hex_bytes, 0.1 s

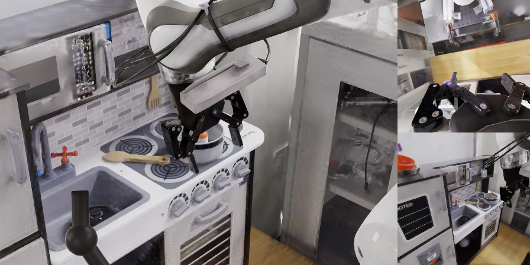R 31 577 896, 28 96 -2, -80 22 -55, 88. Camera 809, 0 51 86, 100 0 0

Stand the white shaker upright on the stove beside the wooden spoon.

6D976082B7D67D47F4029
